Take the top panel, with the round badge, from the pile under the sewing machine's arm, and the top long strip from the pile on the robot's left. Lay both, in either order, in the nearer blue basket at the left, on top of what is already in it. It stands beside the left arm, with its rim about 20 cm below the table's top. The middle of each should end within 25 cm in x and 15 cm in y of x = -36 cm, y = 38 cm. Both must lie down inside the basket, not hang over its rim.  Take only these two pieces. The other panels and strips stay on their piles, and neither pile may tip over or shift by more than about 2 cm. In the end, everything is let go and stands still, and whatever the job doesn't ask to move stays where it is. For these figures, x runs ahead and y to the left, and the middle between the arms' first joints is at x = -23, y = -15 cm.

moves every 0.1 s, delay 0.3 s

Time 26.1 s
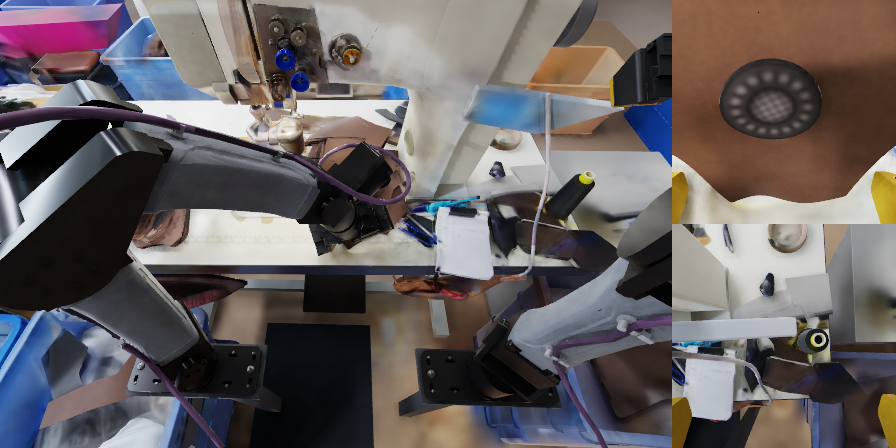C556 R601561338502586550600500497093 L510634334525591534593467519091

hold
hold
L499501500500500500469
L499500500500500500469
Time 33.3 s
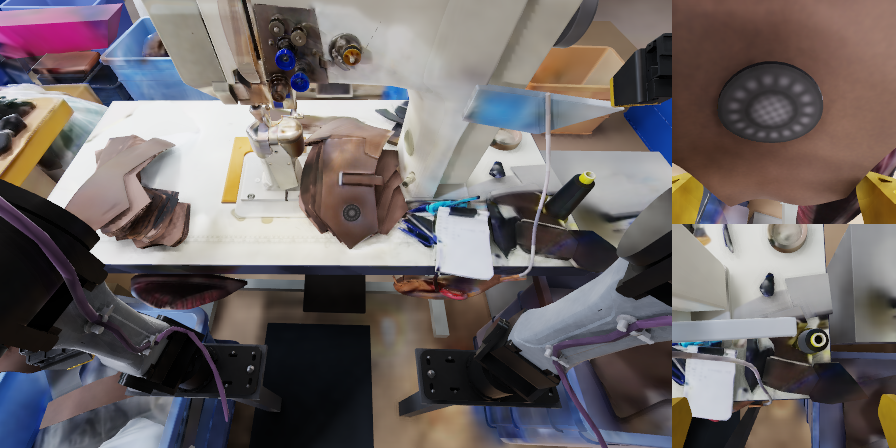C556 R601561338502586550600500497093 L393640288500600499460501592076

L501578492497501501490
L501571494497502501490
L502564494497502502490
L499551495498502502490
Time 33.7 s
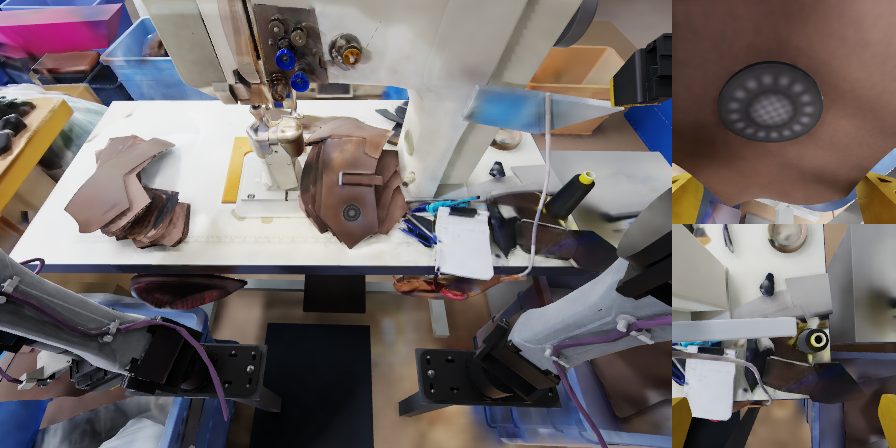C556 R601561338502586550600500497093 L394668285506600498455505589076

L495541496498502503490
L496528496497502502490
L503519494497502500490
L510511492496501498490
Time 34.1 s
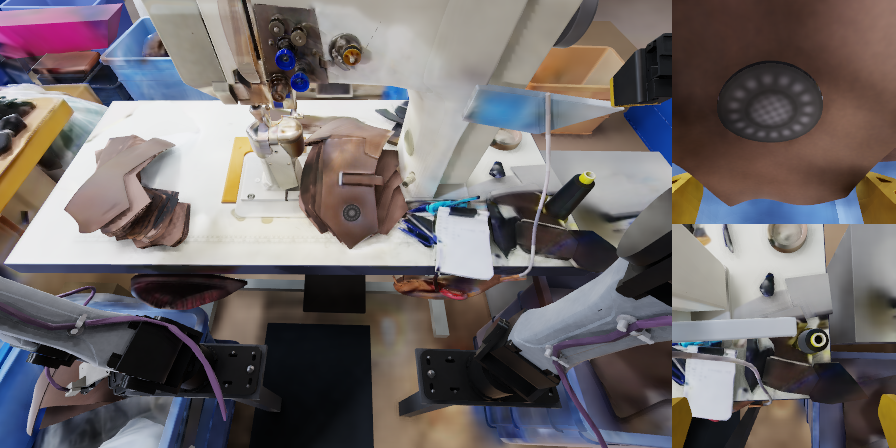C556 R601561338502586550600500497093 L395690285507600498455505589076

L514507491496501496490
L516502491495501495490
L517500490495501494490
L518498490495501494490
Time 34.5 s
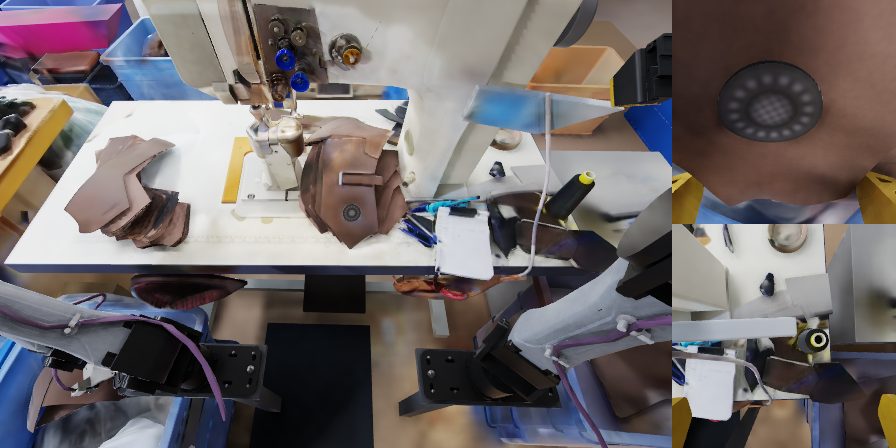C556 R601561338502586550600500497093 L390697286501600500455500589076

L518498490495501493490
L519498490495501493490
L519498490495501493490
L518498490495501494490
L518498491495501494490
L515499492496501494490
L511499493496501496490
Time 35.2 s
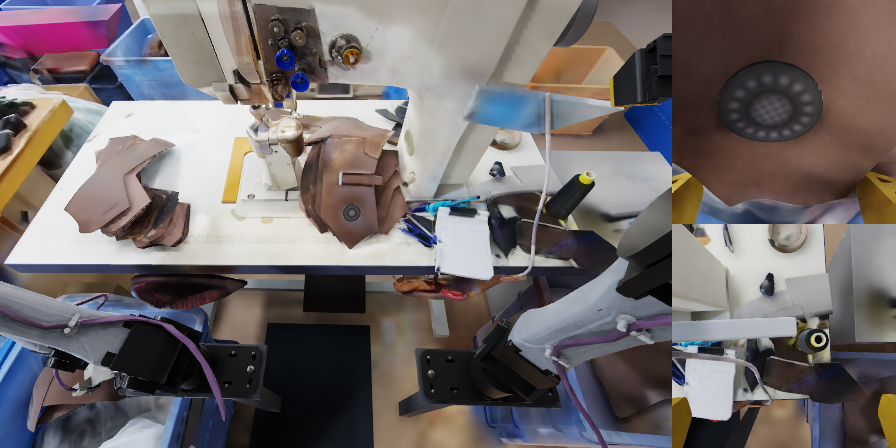C556 R601561338502586550600500497093 L390698286500600500455500589076

L509499495497500497490
L507499496
L505499498
L503499499
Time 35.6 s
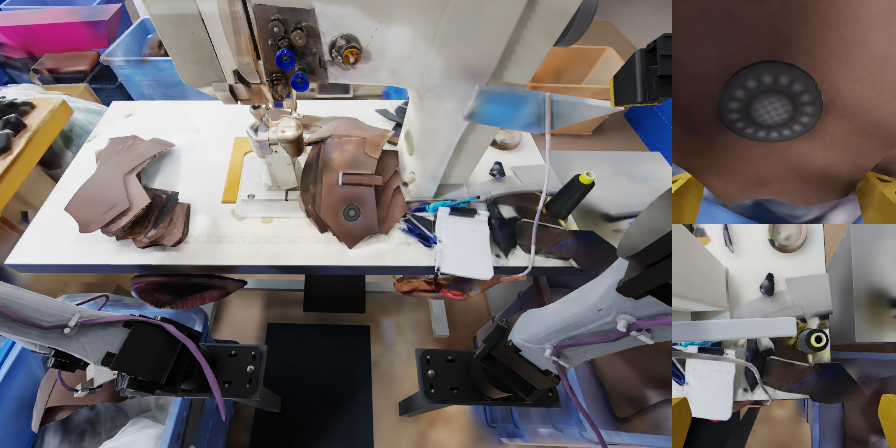C556 R601561338502586550600500497093 L392698285503600498456503590076

hold
hold
L498499501
L498500501
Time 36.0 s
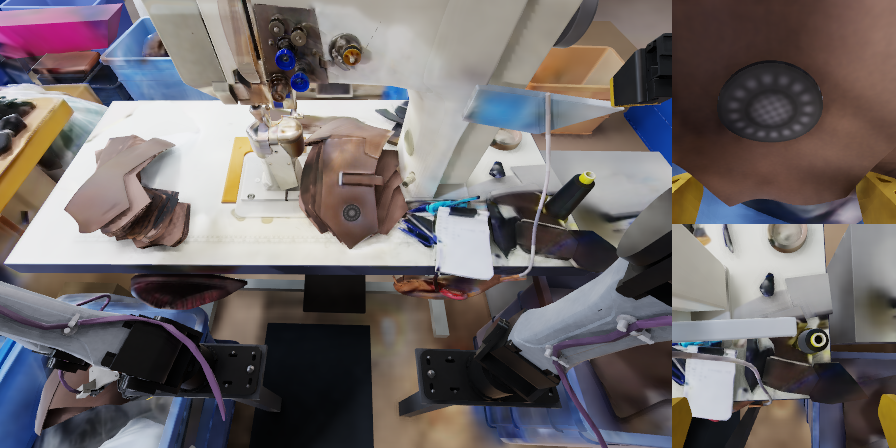C556 R601561338502586550600500497093 L394698284505600496456506590076

L498500501
L498500501
L498500501
L498500501
L498500501
L498500501
L498500501
L498500501501500500519
L498500501501500500519
L498500501501500500515
L498500501
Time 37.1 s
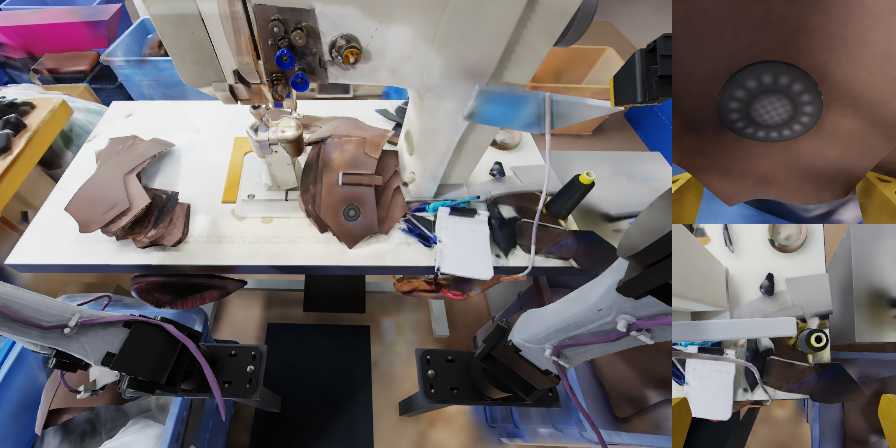C556 R601561338502586550600500497093 L394698283505600496456506590077

L498500501
hold
L500494501
L500489500
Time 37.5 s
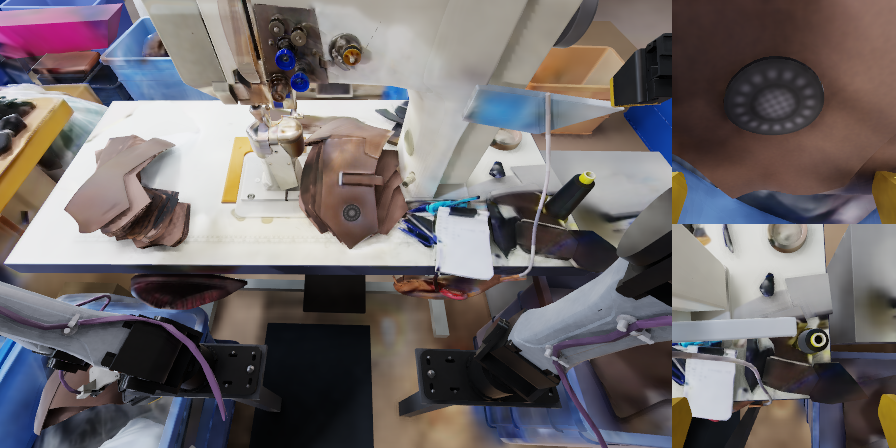C556 R601561338502586550600500497093 L394698283506600496456506590092

L498474501
L497461501500501502500
L494446499500503504500
L492437497499504506500
L487431494498508510500
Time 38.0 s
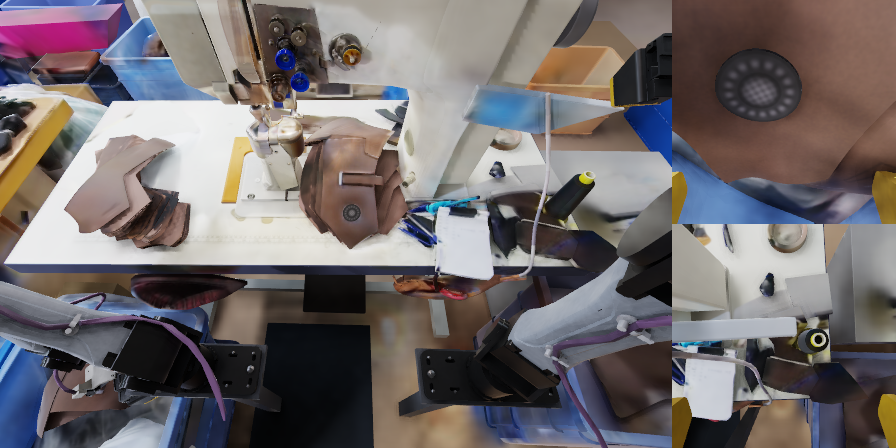C556 R601561338502586550600500497093 L393694283505600496456506590092

L484429491496511512500
L480429488495513515500
L479431485493514517500
L483440485493514515500
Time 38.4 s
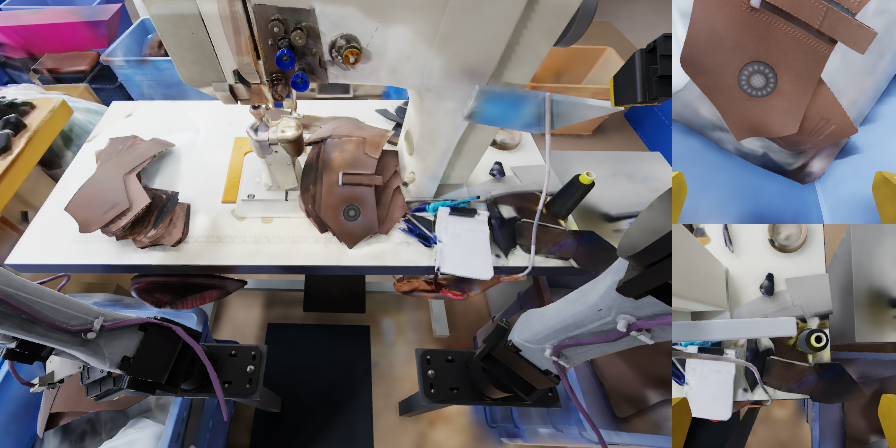C556 R601561338502586550600500497093 L387672284492600498458498591092

L485449486492513513500
L489464490493511508500
L487472493494509507500
L485481495496506506500
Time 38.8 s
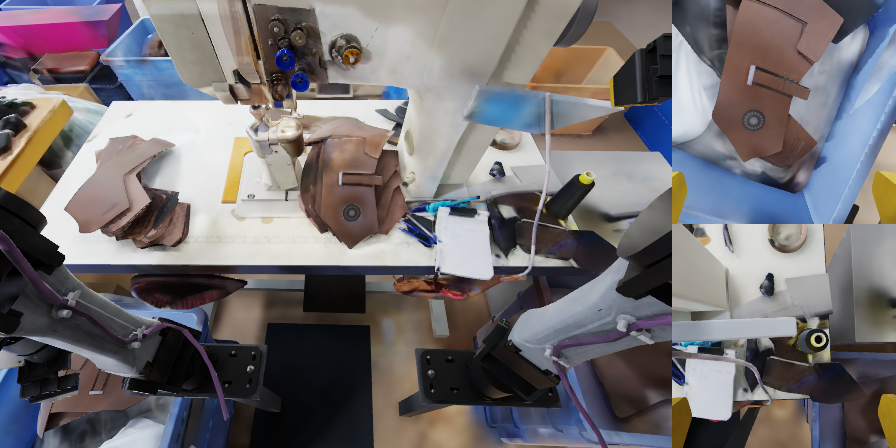C556 R601561338502586550600500497093 L378649281471596499469492595092

L484485497497504506500
L484488498497502506500
L484487499498502506500
L482487499498501507500
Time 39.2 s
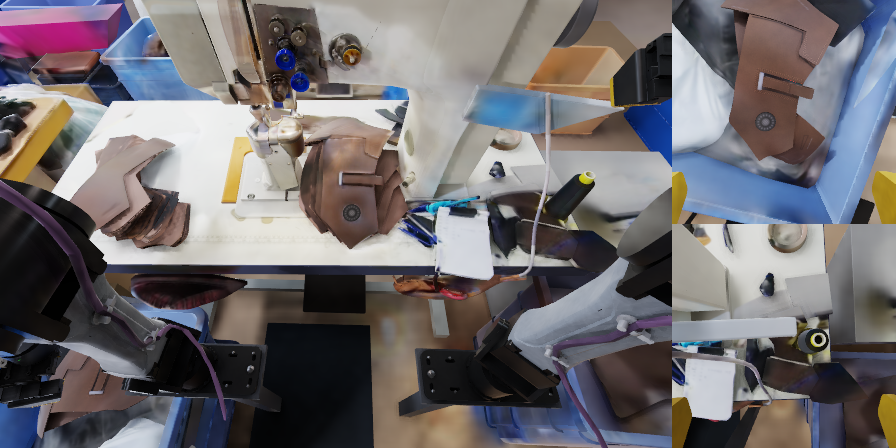C556 R601561338502586550600500497093 L380644279469595498476495597092

L482487500498501507500
L484489500498501507500
L489492500499501505500
L492496500499501504500
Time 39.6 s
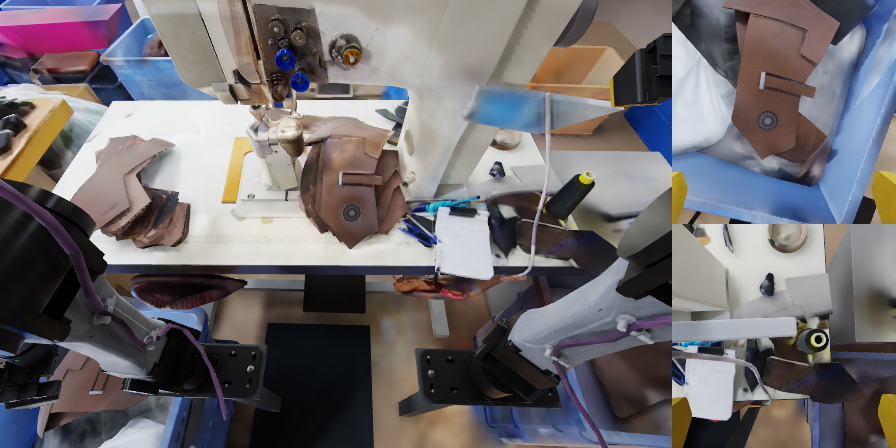C556 R601561338502586550600500497093 L379643279469595497478496597092

L494497501500500503500
L495498501
L497499501
L498499501
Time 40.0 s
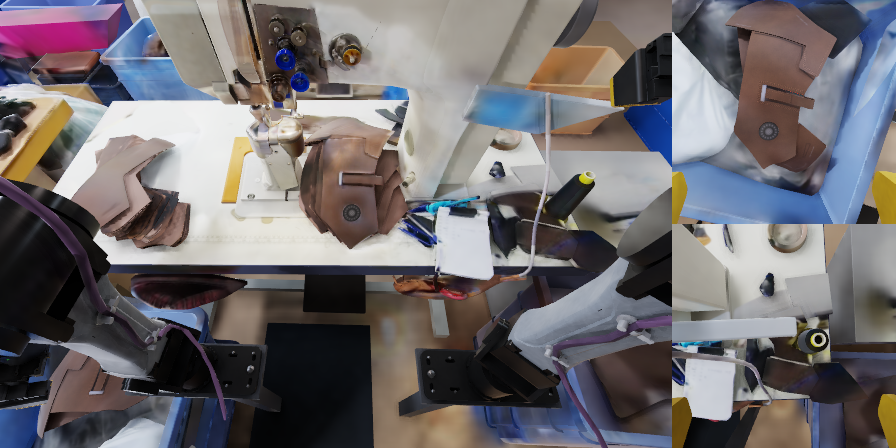C556 R601561338502586550600500497093 L377641279466594496478496598092

hold
hold
hold
L499494503500503499500
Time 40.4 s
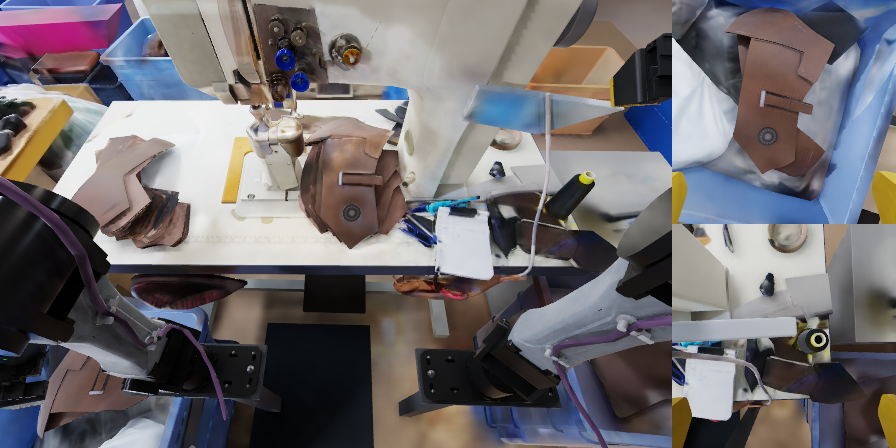C556 R601561338502586550600500497093 L376641279464593496478496598092

L498488506500507499500
L496473515500516497500
L500464523500524494500
L503454535499535490500
L508451543499543487500
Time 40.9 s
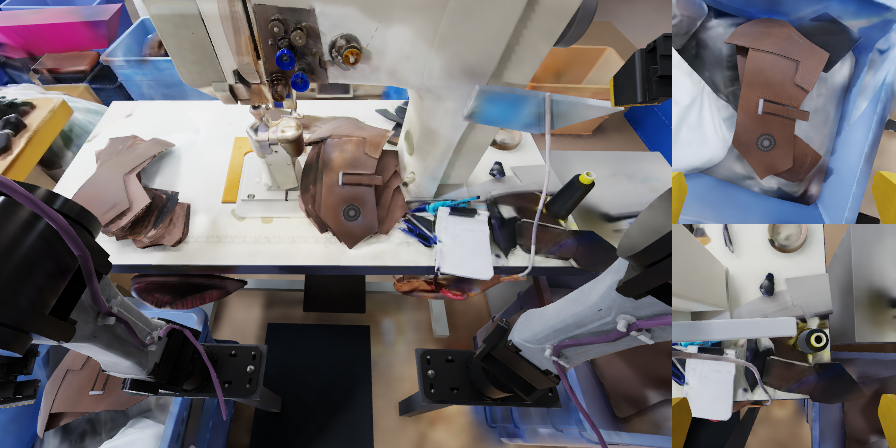C556 R601561338502586550600500497093 L373638279462592496480496598092

L515457551499550484500
L522468553498552481500
L529485556497554478500
L532495558496555477500
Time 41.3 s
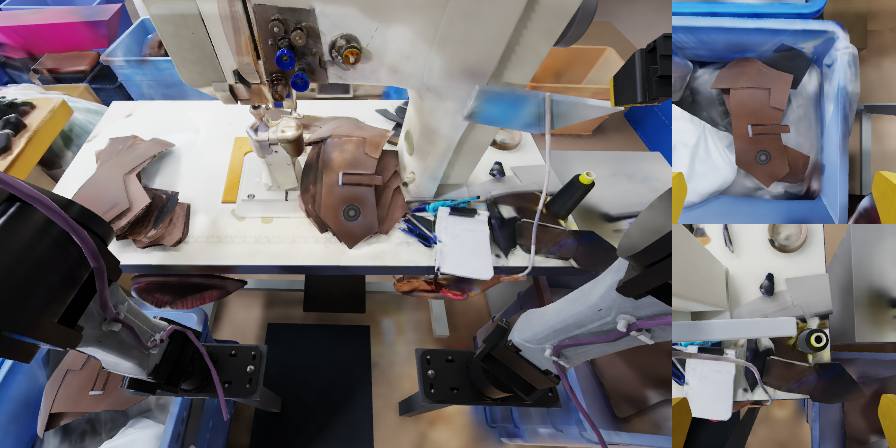C556 R601561338502586550600500497093 L365618289458591505511499599092

L532496558497555478500
L530494558497555480500
L529495557497554481500
L531497556497554481500
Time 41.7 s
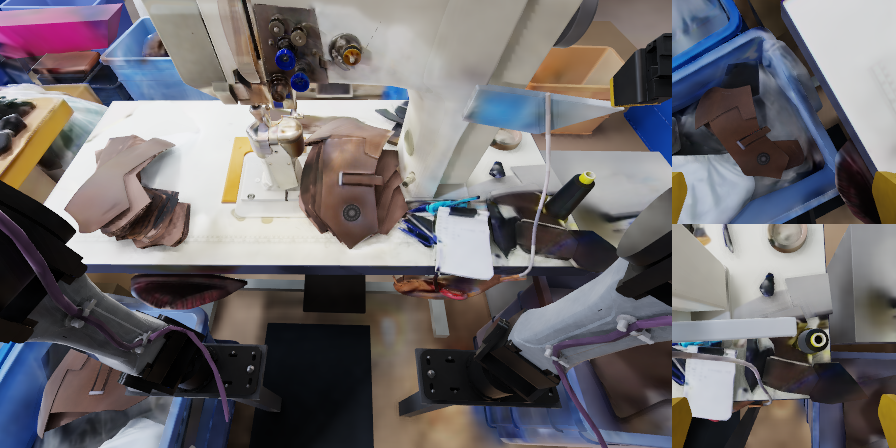C556 R601561338502586550600500497093 L365606307473594519559501581092

L533504556496554480500
L535509554495554479500
L536518550495549479500
L537524545495544480500
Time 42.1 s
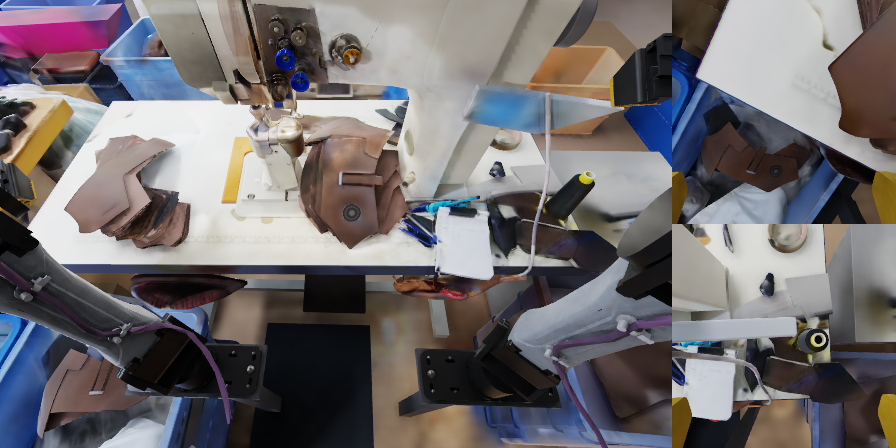C556 R601561338502586550600500497093 L366599327490597524592500540092

L535527532495534481500
L532527524495526482500
L527524511496516484500
L524522504496510485500
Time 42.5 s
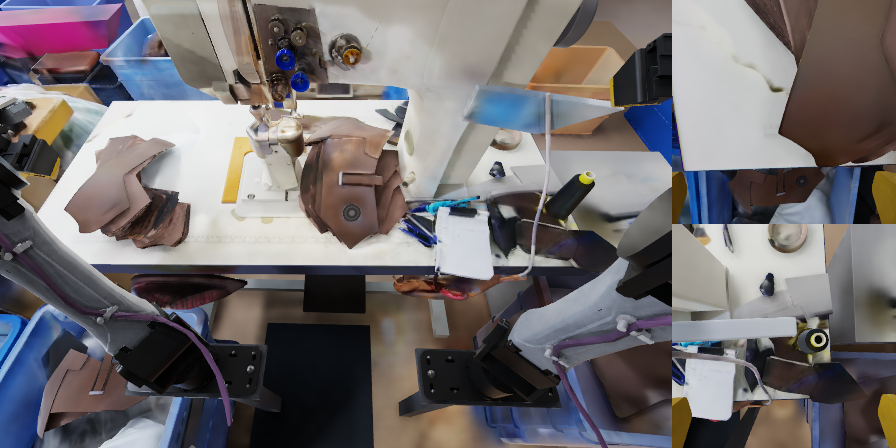C556 R601561338502586550600500497093 L369601346507598520600494493092

L522518499496505486500
L521516499497503486500
L520516499497503486500
L520516499497502486500
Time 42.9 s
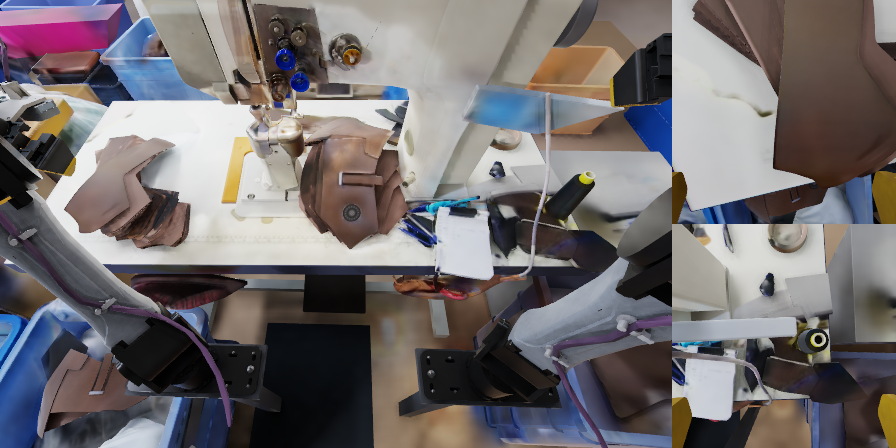C556 R601561338502586550600500497093 L371604351513598517597491477092

L520516498496502486500
L520515498496502486500
L517513498497502488500
L513506499498501492500
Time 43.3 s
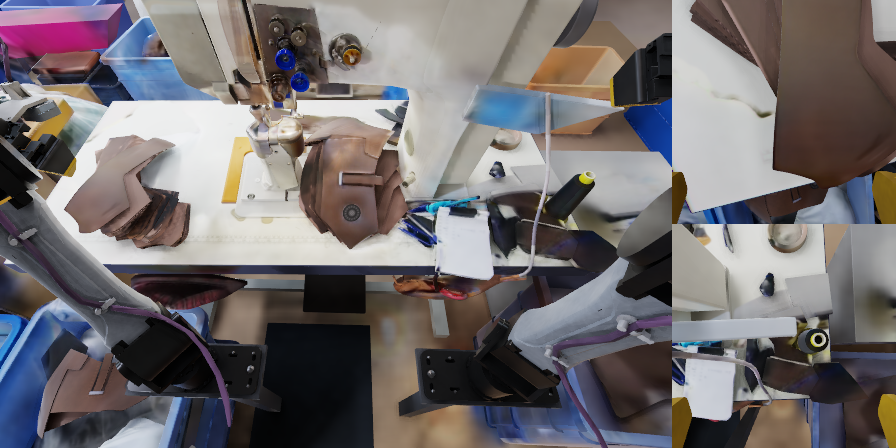C556 R601561338502586550600500497093 L371605351514598517597490476092

L508500499500500496500
L505499499
L502499499
hold
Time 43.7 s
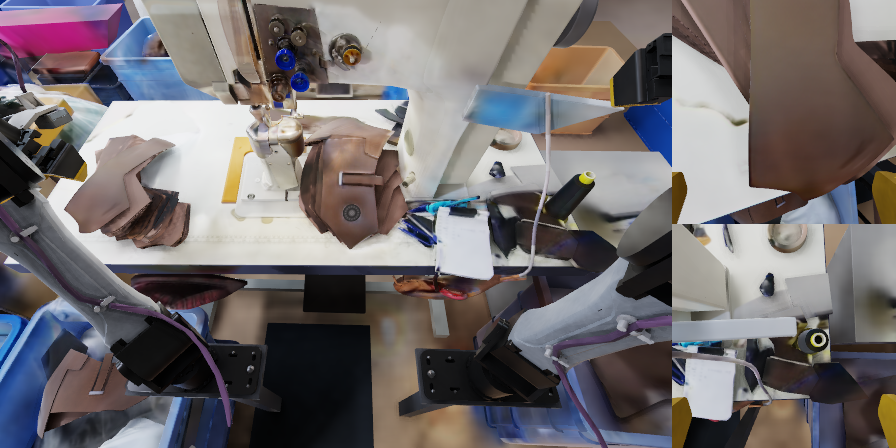C556 R601561338502586550600500497093 L375608351524596514595480476092

hold
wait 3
L501503498
L501506499
L501512500
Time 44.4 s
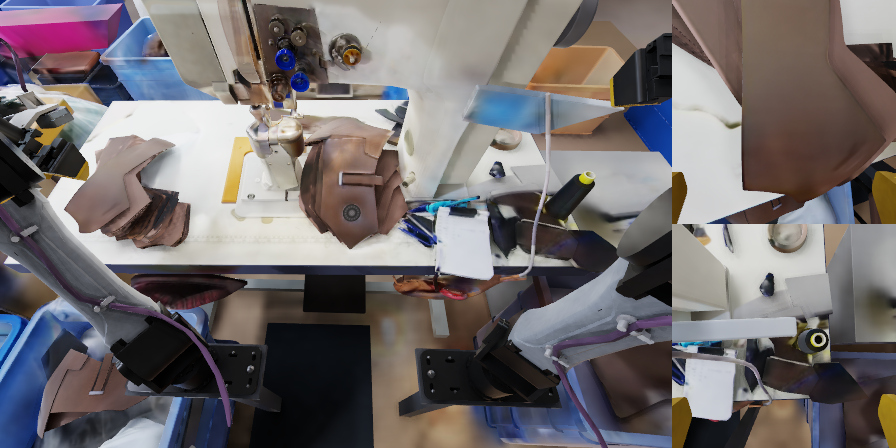C556 R601561338502586550600500497093 L376608351525596514595479475092

L500514503502500504500
L500514504504500505500
L499510506505500506500
L499502507506499507500
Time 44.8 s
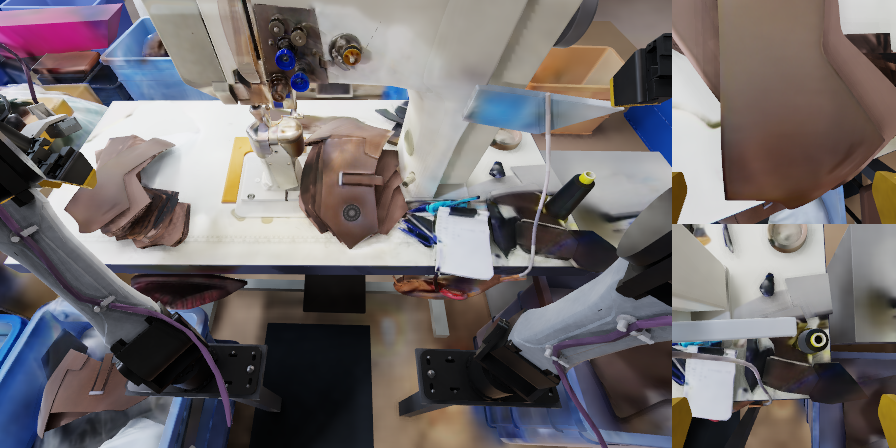C556 R601561338502586550600500497093 L379613349530595510593473476092

L501497507506499507500
L503493506506499507500
L504491506505499506500
L505491505505498506500
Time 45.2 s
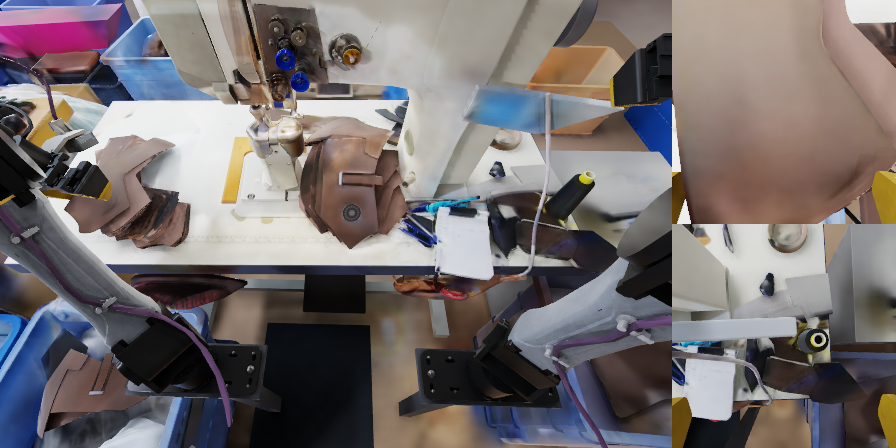C556 R601561338502586550600500497093 L382620348531595509593472475092

L505492504504498505500
L506492503504497505500
L505492504504497505500
L503492504504497505500
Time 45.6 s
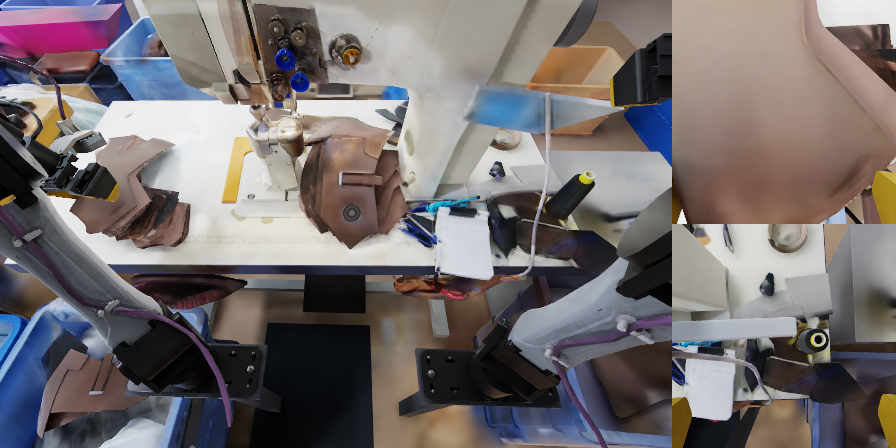C556 R601561338502586550600500497093 L386620347529595510593474474092

L501492505504498504500
L499493506504498504500
L498493506503498504500
L497493506503498504500
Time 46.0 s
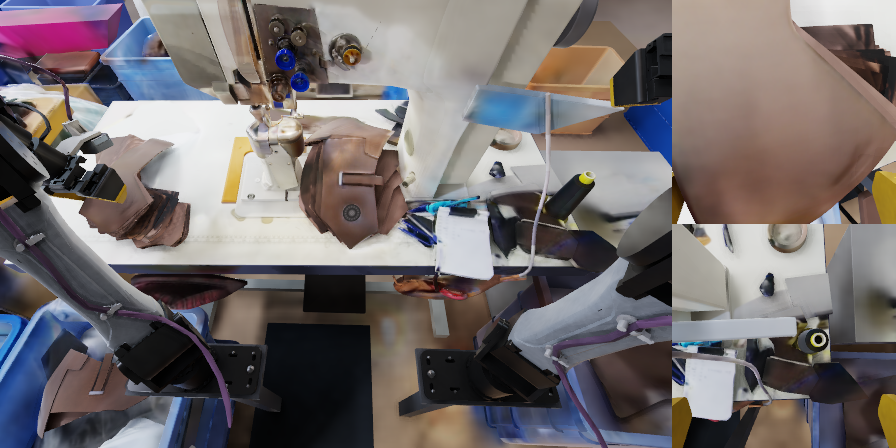C556 R601561338502586550600500497093 L389619346528595510593475474092

L497493505503498503500
L497493505503499503500
L497493505503499503500
L497493505503499503500
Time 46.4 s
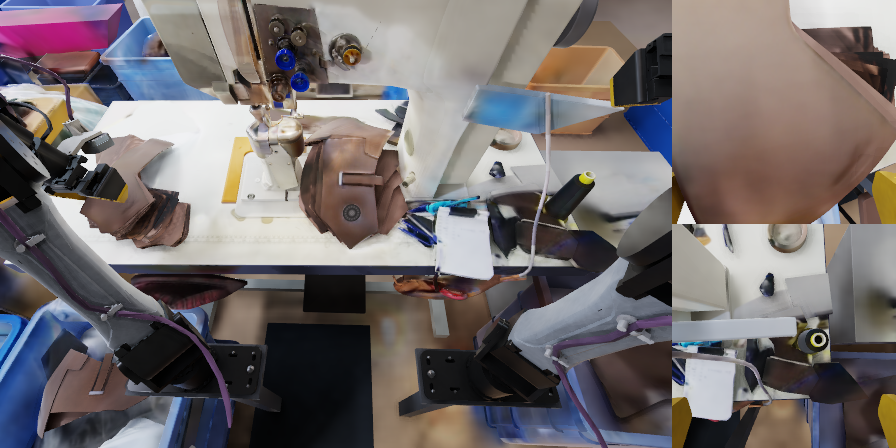C556 R601561338502586550600500497093 L389619347528595511594476475092

L497495503503499503500
L497497502
L498500501
L499502500
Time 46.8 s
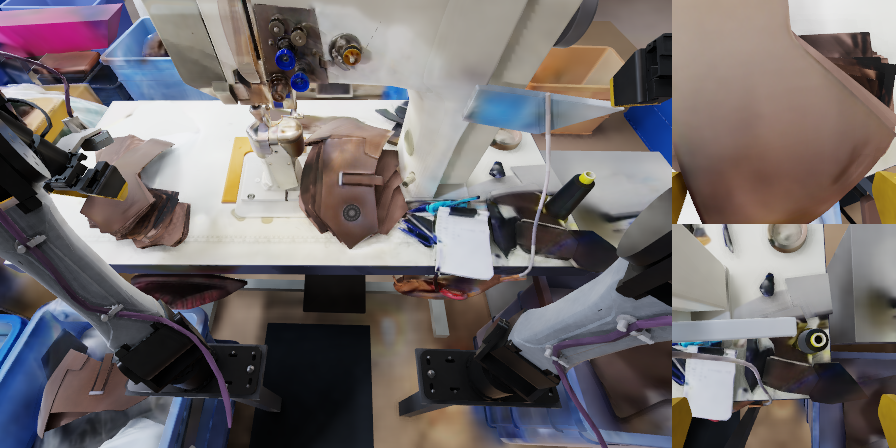C556 R601561338502586550600500497093 L389618348526596512594478475092

L499502499
L500502499
L500502499
L500502499
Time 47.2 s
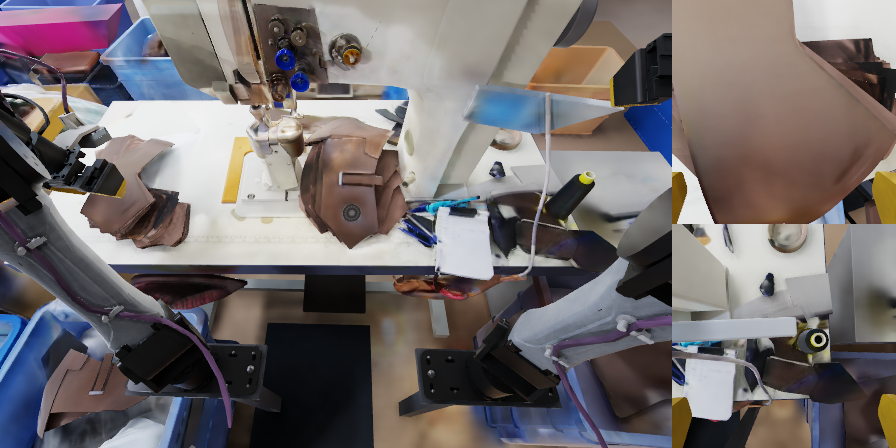C556 R601561338502586550600500497093 L388617348524596514595480475092

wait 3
L498500500
L496498500
L492490498500499500500
L489482497501499501500
L485467490503496503500
L484457483505493504500
L486447476507491506500
L488438475509491507500
L492444481508493507500
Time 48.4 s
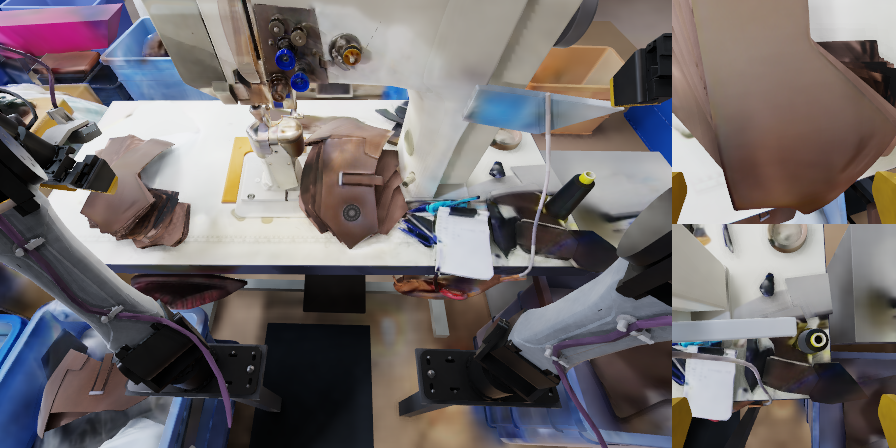C556 R601561338502586550600500497093 L385613347522596517596482477092

L495457486506495505500
L500476492503497501500
L501487496
L501490498
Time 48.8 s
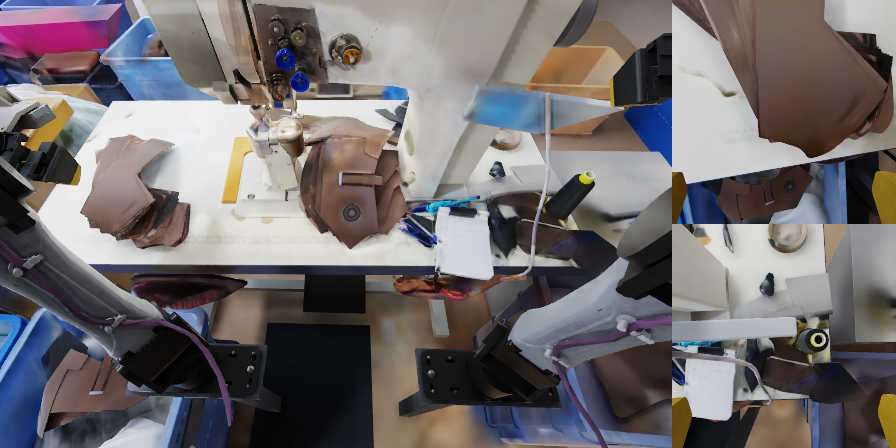C556 R601561338502586550600500497093 L380598341512596526599491485092

L500490499
L499490499
L499490499
L499491500
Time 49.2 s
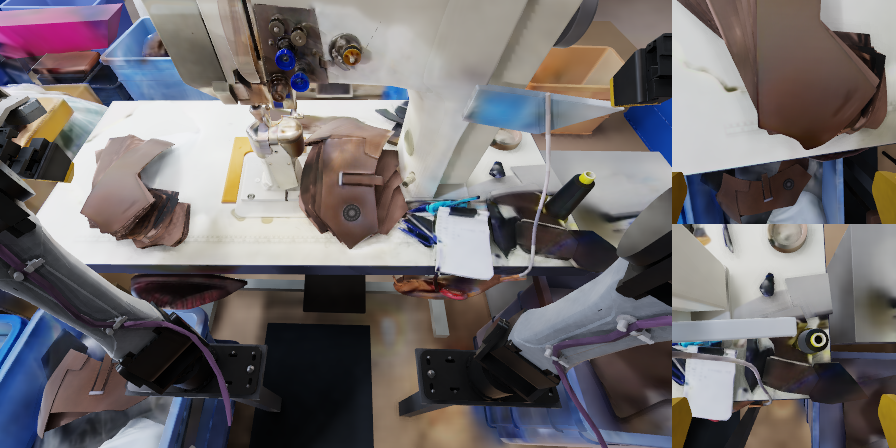C556 R601561338502586550600500497093 L381596340512596527599491486092

L500495499
L500497499
hold
hold
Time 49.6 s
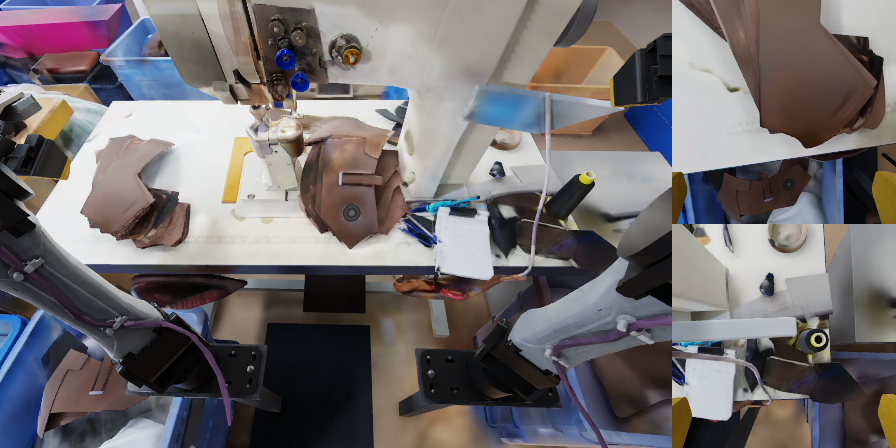C556 R601561338502586550600500497093 L380594340512595528599491487092

hold
hold
hold
hold
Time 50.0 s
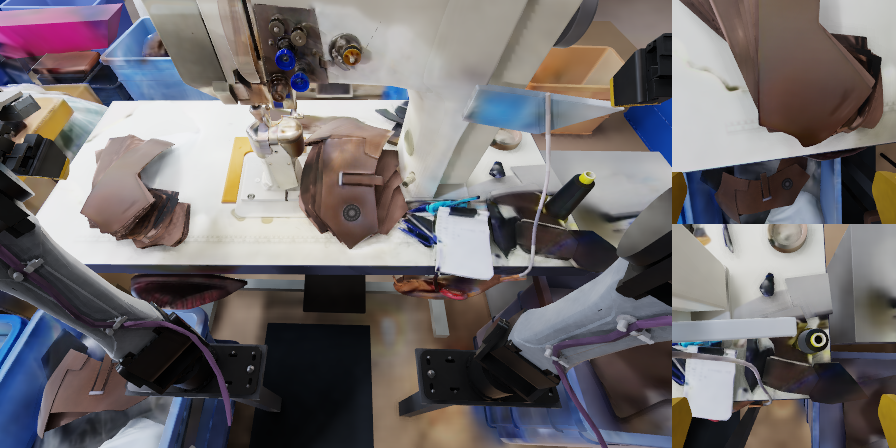C556 R601561338502586550600500497093 L380594339512595528599491487092

hold
hold
hold
hold
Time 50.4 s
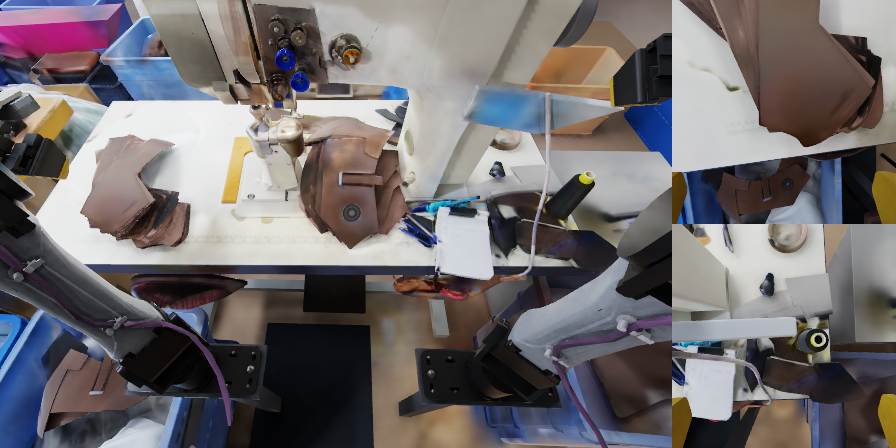C556 R601561338502586550600500497093 L380594339512595528599491487092

hold
hold
hold
hold
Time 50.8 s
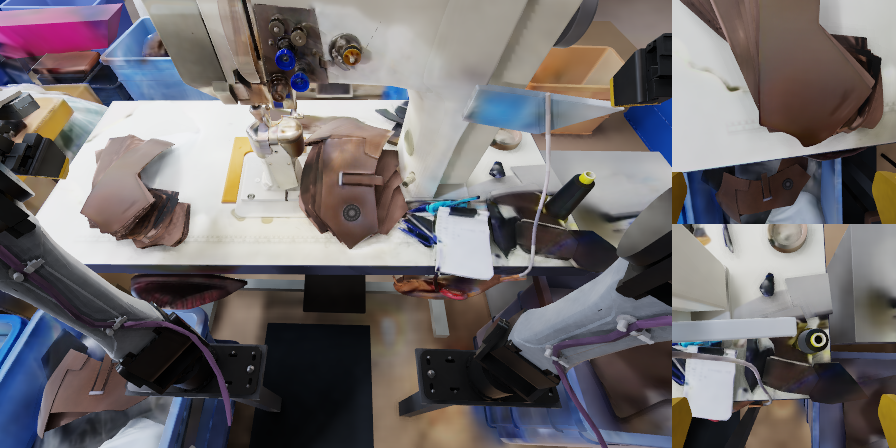C556 R601561338502586550600500497093 L380594339512595528599491487092

done
